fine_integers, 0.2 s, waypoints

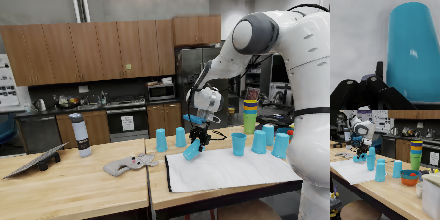R 538 91 54, -12 38 -92, 97 25 -2, 67. Camera -204 439 494, 94 -24 -25, -27 -96 -9
53750,9089,5381,-17072,-22041,-3300,6745

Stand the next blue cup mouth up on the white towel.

52749,9212,7778,-17973,-22239,-3098,2750
